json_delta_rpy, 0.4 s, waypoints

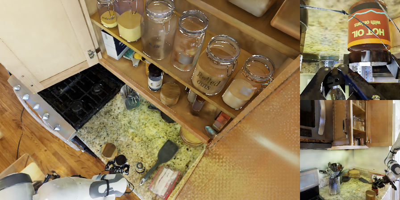R 526 -96 86, 70 43 -57, -53 85 0, 66. Camera 463 -385 1361, 34 31 -89, 68 -73 1

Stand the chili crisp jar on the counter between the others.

{"arm": {"position": {"x": -4.6, "y": 0.3, "z": -0.1}, "rotation": {"roll": 0.0, "pitch": 0.7, "yaw": -0.1}, "grip": 0.29}}
